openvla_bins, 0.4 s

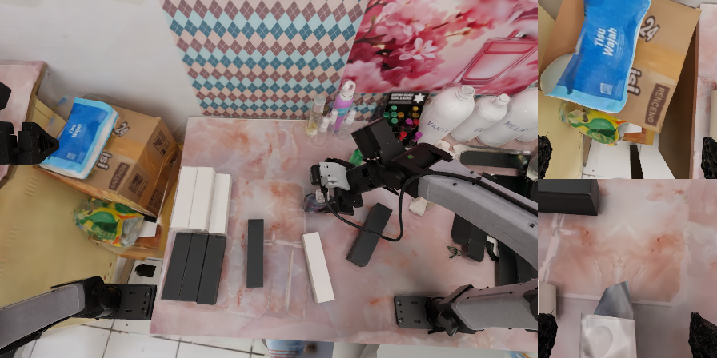R 125 36 646, -64 32 70, -6 -93 36, 83. L -442 -63 485, 1 -11 99, 100 0 -1, 94. Camera 725, -1 -36 -93

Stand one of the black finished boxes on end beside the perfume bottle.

139 127 91 132 149 94 225 128 128 128 128 128 128 255
